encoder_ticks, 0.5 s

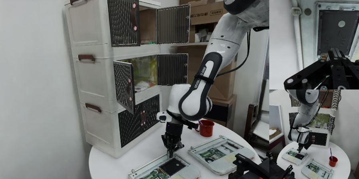R joints -32 62 23 -117 -42 168 -71, 497 42 71, -1 25 -97, -100 -3 0, 0. Camera 18 501 580, 82 -50 -26, -53 -84 -6
1679,2759,2305,716,1572,3965,1243,0

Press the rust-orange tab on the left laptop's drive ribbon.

1511,2931,2457,784,1625,3892,1067,0
